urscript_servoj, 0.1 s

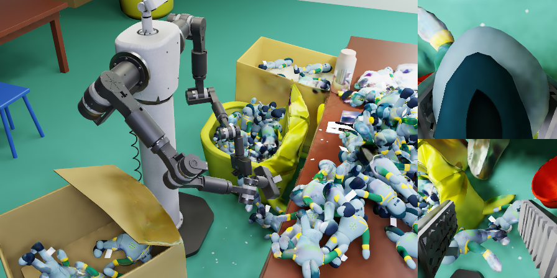R joints -41 80 9 -45 122 29 -39, 599 -19 490, 24 77 -59, 60 -59 -53, 46. L joints -89 -88 145 -84 3 66 76, 409 138 321, 21 -21 -95, -72 63 -30, 45. Camera 824 -1538 1767, -28 78 -56, 94 34 0
servoj([-0.7147, 1.4039, 0.1528, -0.7924, 2.1254, 0.5119, -0.6858]) # right
rq_move(109) # right
servoj([-1.5580, -1.5441, 2.5233, -1.4736, 0.0503, 1.1465, 1.3193]) # left
rq_move(111) # left

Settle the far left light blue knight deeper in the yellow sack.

rq_move(115) # right
servoj([-1.5510, -1.5513, 2.5285, -1.4587, 0.0849, 1.1382, 1.3173]) # left
rq_move(255) # left
